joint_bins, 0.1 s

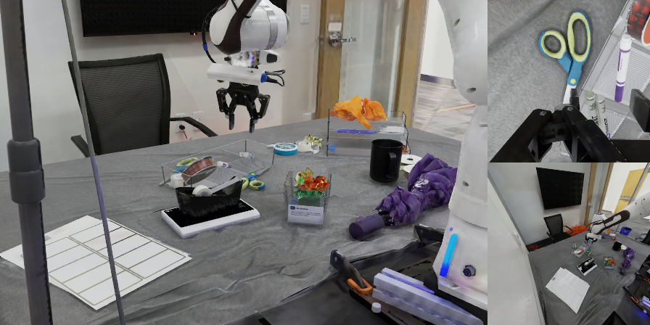R joints 16 33 -14 -102 9 141 49, 683 38 157, 10 -2 -99, 79 61 7, 53. Camera -402 681 502, 81 -48 -33, -51 -86 0

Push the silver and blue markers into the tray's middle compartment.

123 133 130 136 128 126 119 154
